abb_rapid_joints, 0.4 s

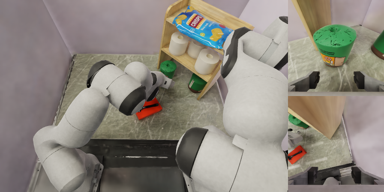R joints -52 -43 25 -147 18 106 21, 324 -428 395, 0 1 -100, -24 -97 -1, 60. L joints -49 47 9 -112 -10 201 40, 555 -133 89, 59 -35 -73, -51 -86 0, 60. Camera -102 18 952, 51 -3 -86, -1 -100 3
T_ROB_R: MoveAbsJ [-51.5,-42.8,25.3,-146.6,18.0,106.0,21.2], vmax, fine, tool0;
T_ROB_R: g_MoveTo 60.3;
T_ROB_L: MoveAbsJ [-49.5,46.7,9.5,-112.4,-9.5,201.0,40.1], vmax, fine, tool0;
T_ROB_L: g_MoveTo 60.3;

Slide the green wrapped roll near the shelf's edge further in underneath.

T_ROB_R: g_MoveTo 60.1;
T_ROB_L: MoveAbsJ [-49.8,58.9,11.0,-99.9,-11.6,202.0,38.2], vmax, fine, tool0;
T_ROB_L: g_MoveTo 60.5;
